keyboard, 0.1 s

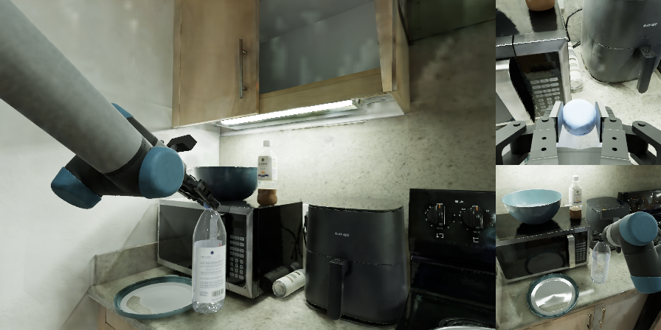R -95 61 643, 62 59 52, 65 0 -76, 30. Camera 368, 0 -5 100, 100 -1 0

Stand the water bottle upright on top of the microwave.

> d6 r20 w7 q1 x30
